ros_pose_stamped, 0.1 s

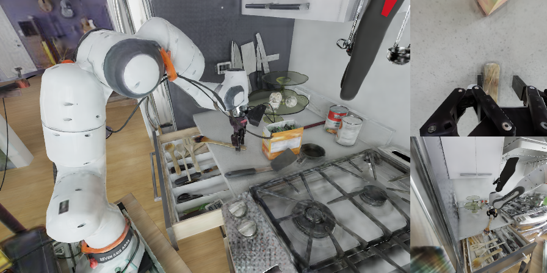R 599 10 19, 1 -5 -100, -91 -40 2, 50. Camera 44 -478 590, 49 66 -57, 75 -65 -10
pose: {position: {x: 0.5989, y: 0.0096, z: 0.0186}, orientation: {x: 0.838, y: -0.545, z: 0.016, w: 0.021}}
gripper: {position: 0.0501}

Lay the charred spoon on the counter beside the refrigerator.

pose: {position: {x: 0.6078, y: 0.0063, z: 0.0044}, orientation: {x: 0.832, y: -0.553, z: 0.034, w: 0.023}}
gripper: {position: 0.0497}
